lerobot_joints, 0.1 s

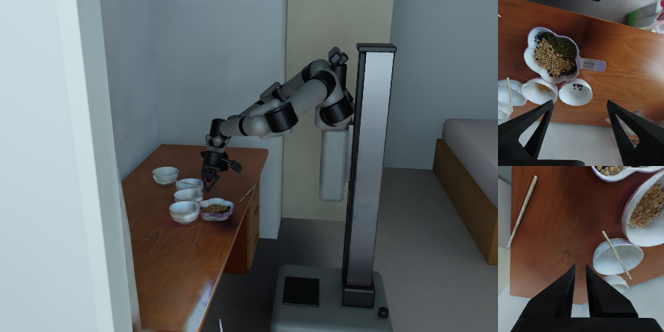R joints -53 36 -69 -102 -42 27 -80, 474 -109 110, 14 -20 -97, 85 53 2, 17. L joints -62 53 -68 -105 -45 -31 -62, 440 143 161, 21 3 -98, -15 99 0, 88. Camera 76 1790 845, 12 -93 -34, -99 -13 0
{"right_j1.pos": -52.8, "right_j2.pos": 35.8, "right_j3.pos": -68.6, "right_j4.pos": -101.7, "right_j5.pos": -41.7, "right_j6.pos": 26.7, "right_j7.pos": -80.5, "right_grip.pos": 19, "left_j1.pos": -62.4, "left_j2.pos": 53.4, "left_j3.pos": -68.3, "left_j4.pos": -105.0, "left_j5.pos": -44.5, "left_j6.pos": -31.3, "left_j7.pos": -62.0, "left_grip.pos": 98}

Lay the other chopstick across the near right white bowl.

{"right_j1.pos": -52.0, "right_j2.pos": 38.7, "right_j3.pos": -71.7, "right_j4.pos": -108.1, "right_j5.pos": -41.0, "right_j6.pos": 40.8, "right_j7.pos": -82.4, "right_grip.pos": 20, "left_j1.pos": -62.4, "left_j2.pos": 53.4, "left_j3.pos": -68.3, "left_j4.pos": -105.0, "left_j5.pos": -44.5, "left_j6.pos": -31.3, "left_j7.pos": -62.0, "left_grip.pos": 100}
